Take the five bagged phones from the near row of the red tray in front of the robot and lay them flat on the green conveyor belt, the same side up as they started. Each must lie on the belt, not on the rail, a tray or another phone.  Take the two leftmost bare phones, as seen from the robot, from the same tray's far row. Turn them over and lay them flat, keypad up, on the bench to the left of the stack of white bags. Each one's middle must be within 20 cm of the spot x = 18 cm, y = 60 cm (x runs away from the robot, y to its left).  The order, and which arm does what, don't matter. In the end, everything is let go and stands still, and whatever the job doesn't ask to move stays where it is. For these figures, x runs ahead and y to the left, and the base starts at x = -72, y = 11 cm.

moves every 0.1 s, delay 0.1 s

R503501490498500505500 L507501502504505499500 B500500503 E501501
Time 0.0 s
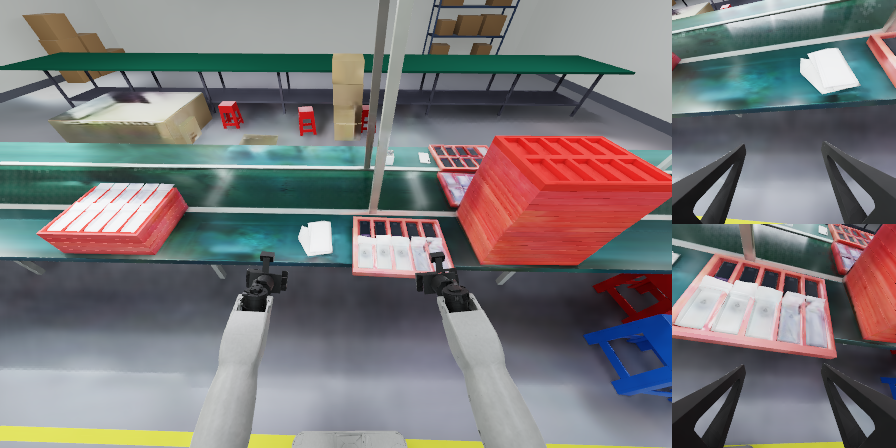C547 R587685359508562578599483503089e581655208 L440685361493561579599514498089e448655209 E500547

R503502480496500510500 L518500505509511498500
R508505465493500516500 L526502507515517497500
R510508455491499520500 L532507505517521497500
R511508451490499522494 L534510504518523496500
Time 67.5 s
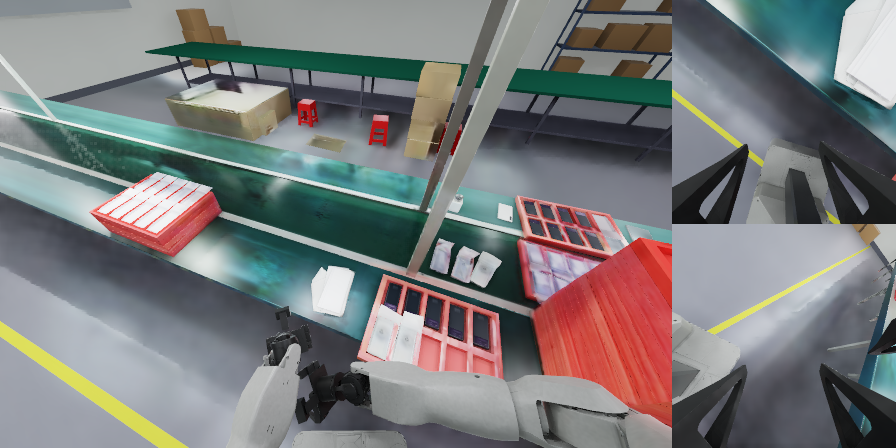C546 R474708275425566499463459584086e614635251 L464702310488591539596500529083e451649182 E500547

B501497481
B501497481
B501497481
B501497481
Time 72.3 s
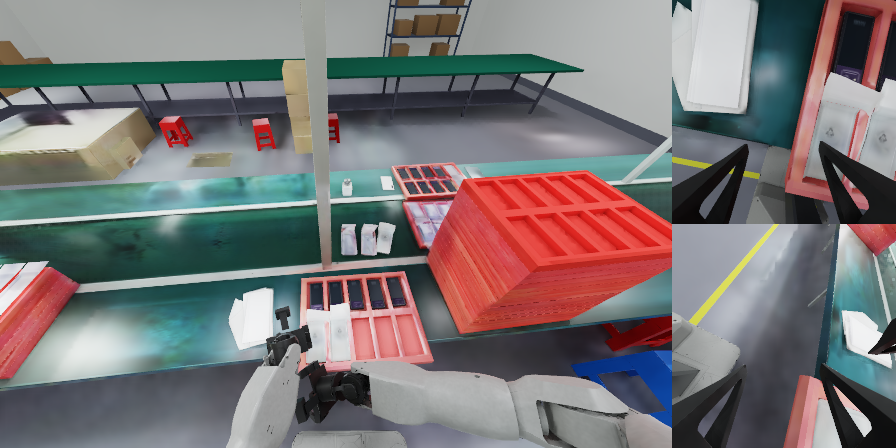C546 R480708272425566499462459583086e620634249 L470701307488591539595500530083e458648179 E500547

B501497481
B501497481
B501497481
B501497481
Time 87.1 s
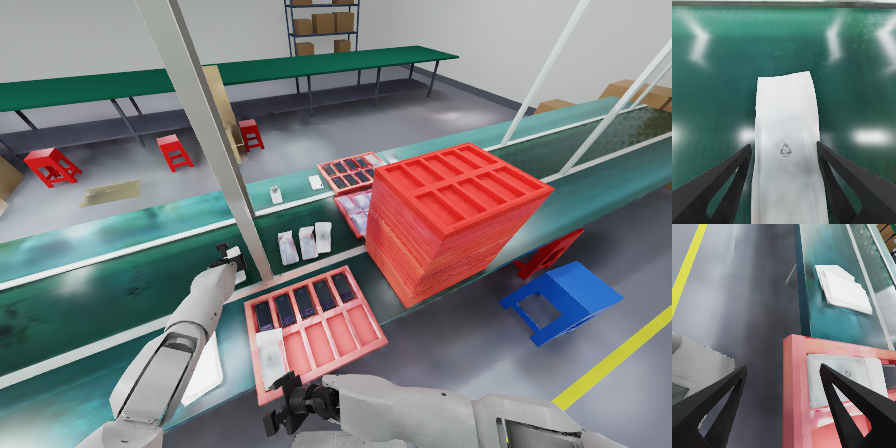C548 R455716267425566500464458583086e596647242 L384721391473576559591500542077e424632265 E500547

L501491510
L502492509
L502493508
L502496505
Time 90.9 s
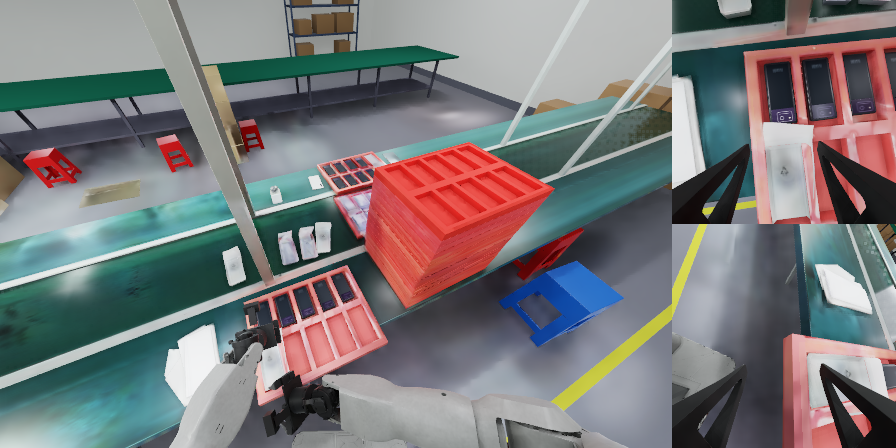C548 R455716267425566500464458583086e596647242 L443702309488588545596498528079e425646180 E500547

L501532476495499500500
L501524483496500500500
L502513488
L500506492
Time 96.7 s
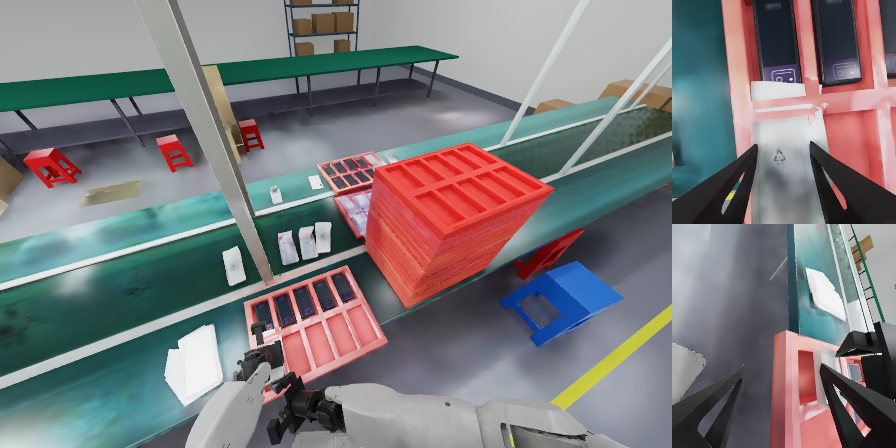C548 R455716269420558514468438572086e598647240 L444715300488591540596500529060e424644175 E500547

L502502498e496500501
L502502498
L502502499
L502502500
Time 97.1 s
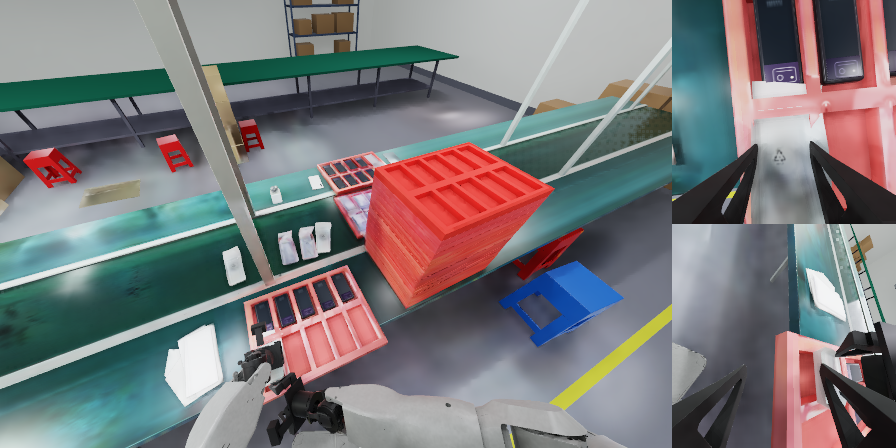C548 R455716269420558514468438572086e599647240 L444715299487591540595500530060e423644175 E500547

L502502500
L502502499
R504499495497500499500 L501484499504500501490
R508498490493500497500 L501466499508500502490
R508501491494500497500 L490457509511500503490
R506507495497500497500 L479457520512499503490
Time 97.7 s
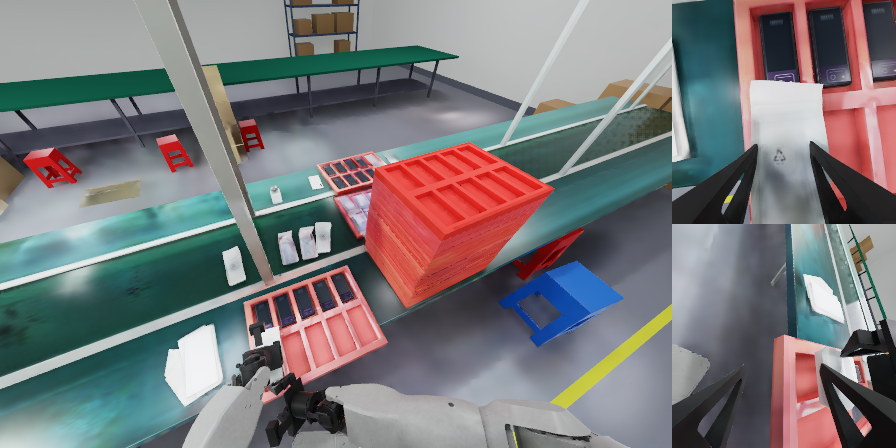C548 R455712267420558511468441574086e600647240 L444706299486588546596500529060e421642174 E500547

R506509496498500497500 L457473540509497503490e493503515
R504507493 L439486555507494503490e493509532
R500492496495500495500 L432496563505493504490
R498479502492502491500 L436491570507494503490
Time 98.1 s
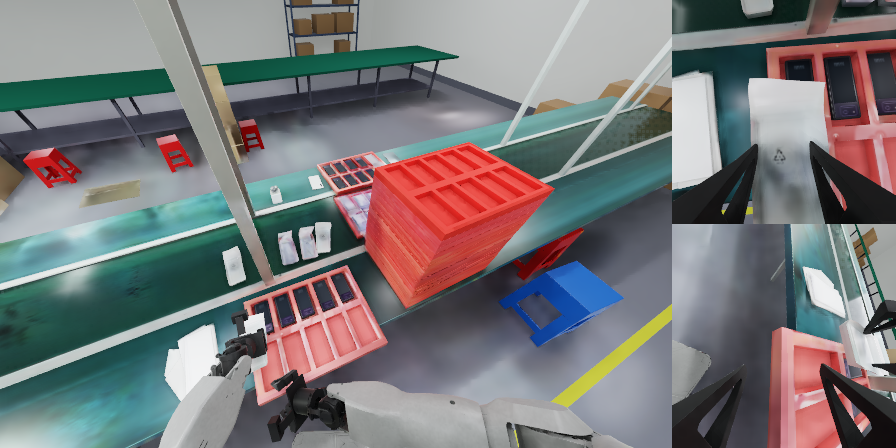C548 R458715269423563512466445576086e600646242 L426704312481585549594501534060e417642179 E500547

R494468520492502493500 L436487572508495503490
R491467533493501496500 L431487570507494503490
R492477540494499498500 L431487570507494504490
R495488541494498500500 L432485571507494503490
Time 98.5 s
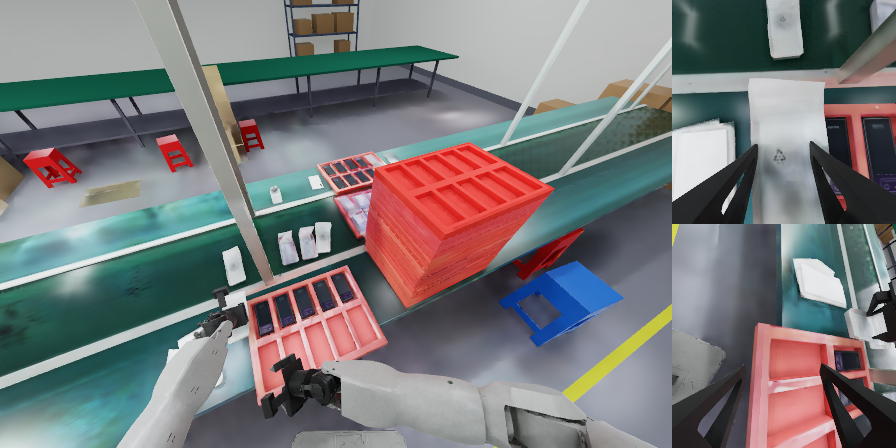C548 R456703280428569509465454582086e598644248 L407705331478583551592500539060e412643196 E500547

R497494540494497501500 L432485571507494503490e480490562
R498495541494497500500 L431483572508494504490e482487565
R497495540494497500500e484496518 L432485572508494504490
R494493543494498501500e480496518 L432487573508494503490e494485572
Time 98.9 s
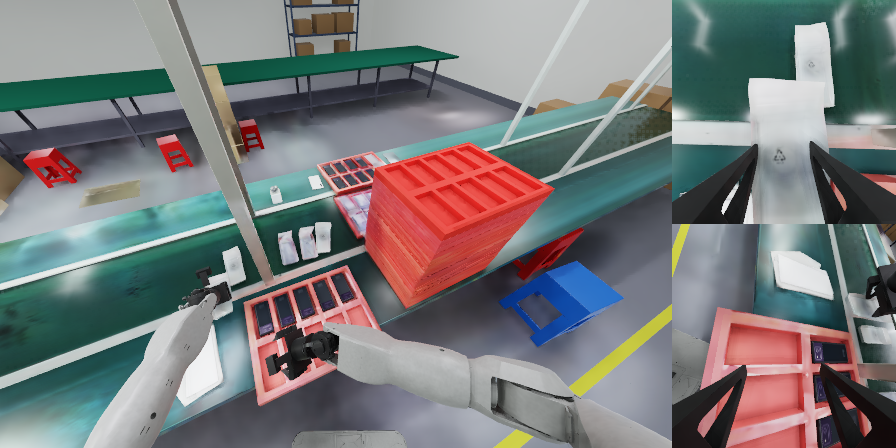C548 R456699300428570501463461585086e593641258 L383705353473580554589500545060e407640217 E500547

R492497541494499500500 L442493568506495503490e499485571
R492503539494498497500 L451497565505497502490e503484570
R490507539496499493500 L459501561505498502490e508483570
R488508540497501489500 L464504559505498502490e512482570
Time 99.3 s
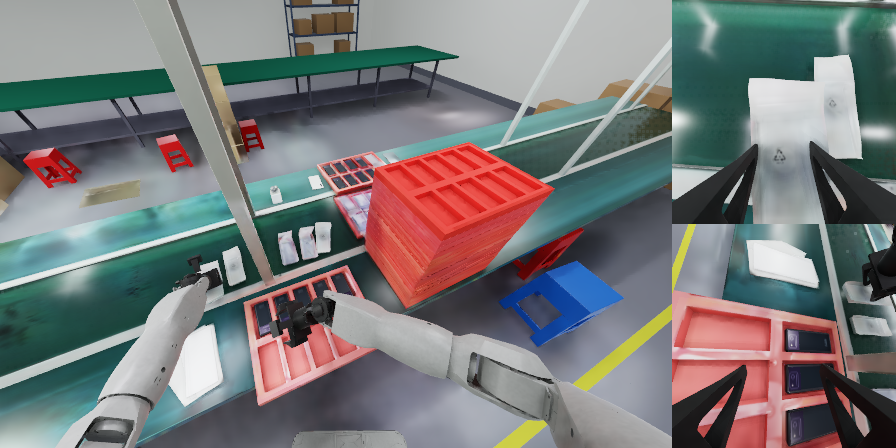C548 R454700318431572497462468587086e583637267 L369710367470579554588501547060e407637236 E500547

R486509542498502487500 L473504548504498502490e513484560
R485511541498502487500 L484505538504499501490e514487548
R487513531498501489500 L492503528504499501490e512491535
R491515519498501491500 L495501520503499501490
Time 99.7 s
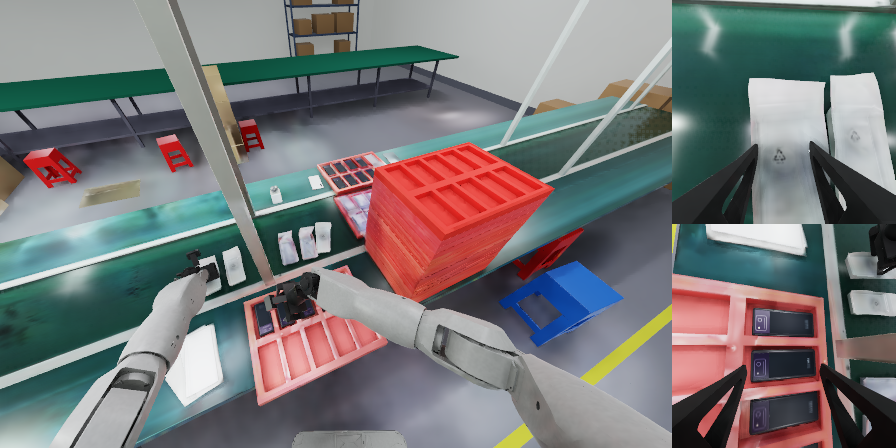C548 R451702335442582498463475590086e570632275 L363716376469578554587501549060e410633249 E500547

R497516500498500495500 L497499515503500501490
R503520484498499498500 L496497514503500501490
R509523479 L496495513504500501490
R510524478 L497493515504500501490
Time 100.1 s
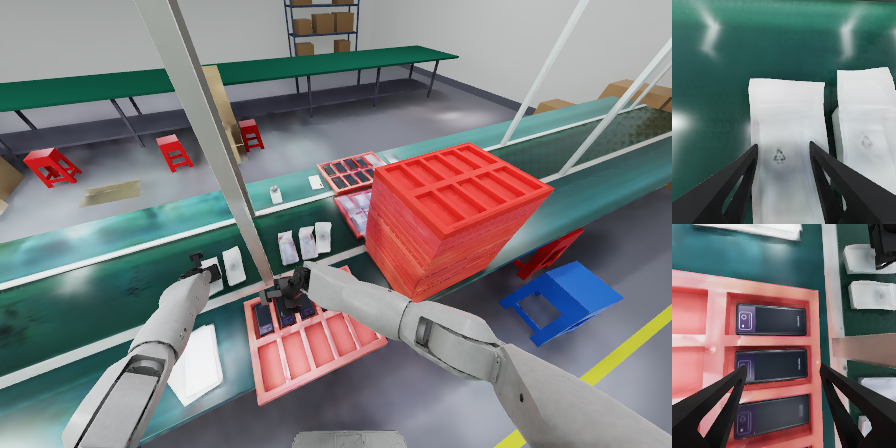C548 R449705338446584499463478590086e563630278 L363720377469578554587501549060e413632255 E500547

R506517483 L497493513504500501490
R501508488 L497492513503500501490
R499504492 L498492511503500501522
R498502494 L498493511503500501522
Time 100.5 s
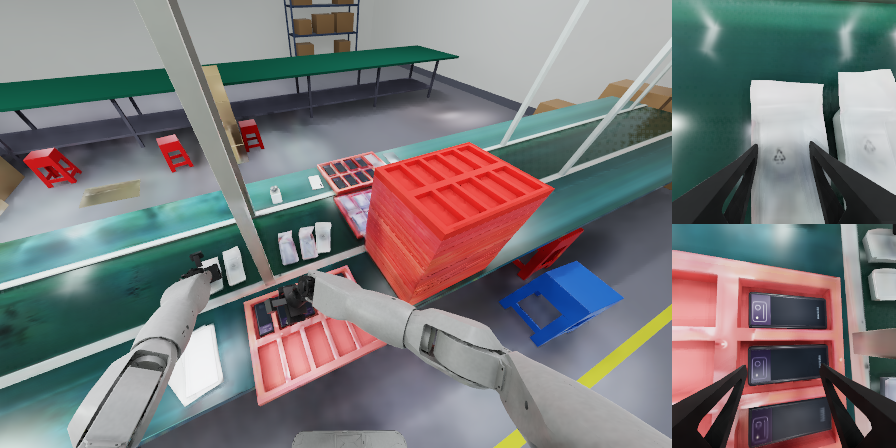C548 R452711334447585498463479591086e566632275 L363721378469578555587500549060e414632256 E500547

R499503494 L498493510503500501520
R499503493 L498491510502500501505
R499502495 L498488512503500501500
R499502496 L498488512503500501500
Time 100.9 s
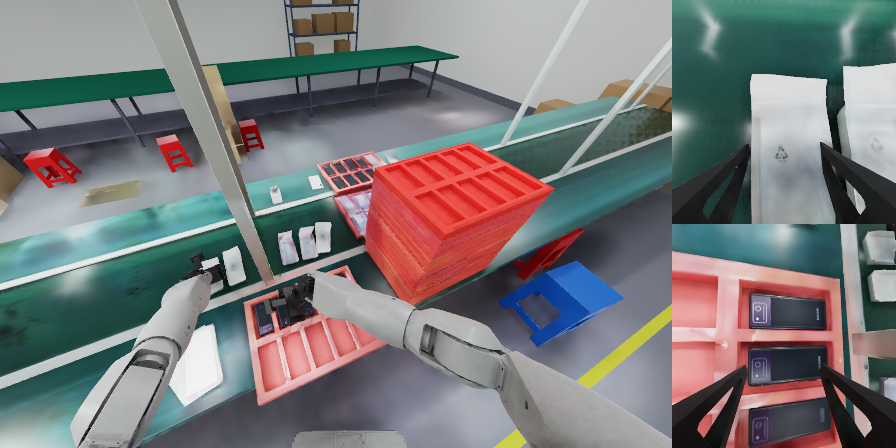C548 R452710333447585498463479590086e566632275 L362723377469578554587500549079e414631257 E500547

R500503498 L498488512503500501500
R500502498 L499490510
R500501498 L499495506
L499499502
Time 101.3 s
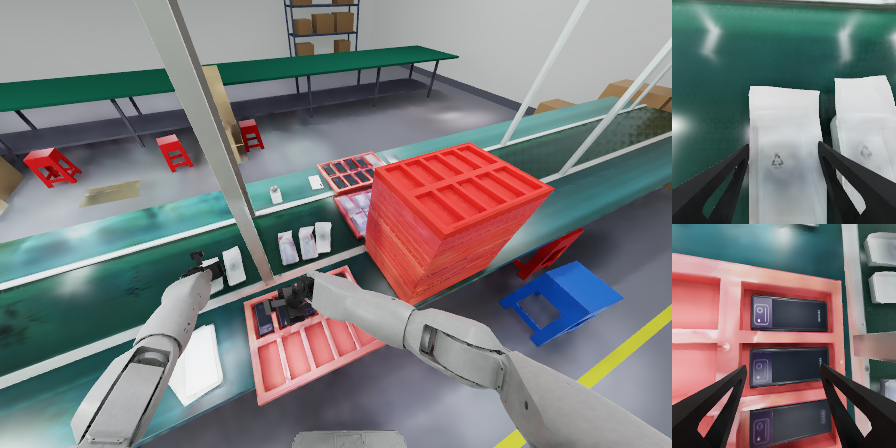C548 R452711333447585497462479590086e566632275 L362720380469577556587500549079e414631258 E500547

hold
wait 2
L502490495501500501500
L503486493
L506479486503501502500
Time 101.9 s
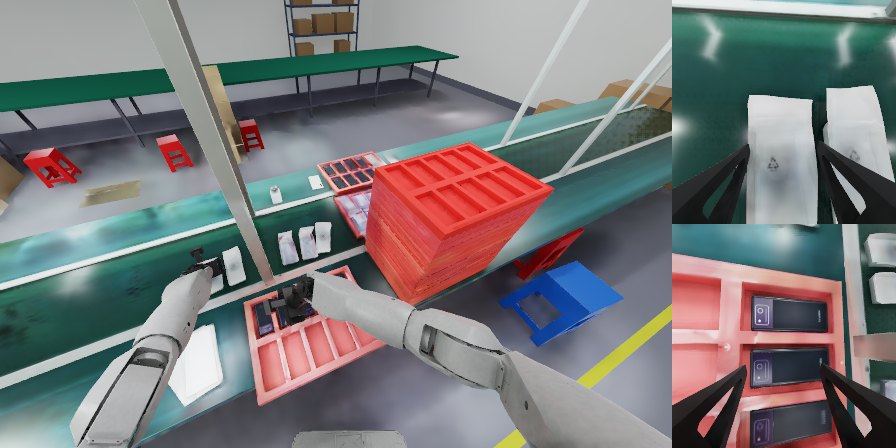C548 R452710333447585497462479590086e566632275 L366712384469574560588498548079e413632254 E500547

L503487471501500503500
L505492468501501502500
L510493466500502502500
L508495473
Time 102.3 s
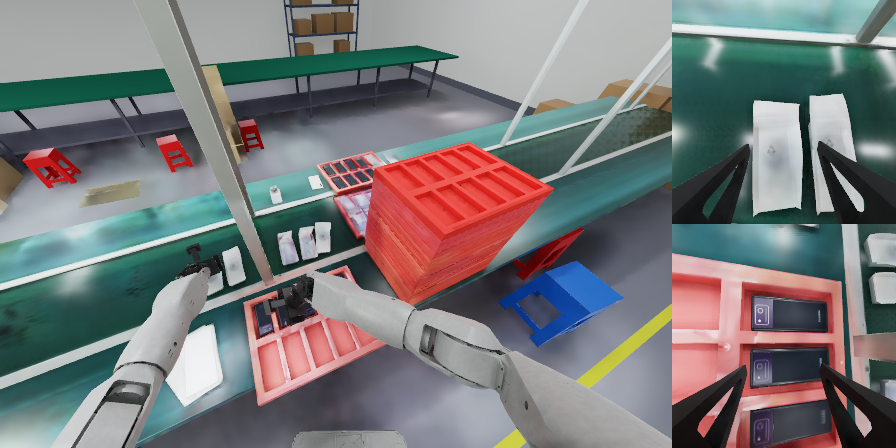C548 R452710333447585497462479590086e566632275 L367705378467571563588499548079e408635242 E500547

L513498469500504501500
L515501466500505501500
L520503457499506501500
L518506458498505501500
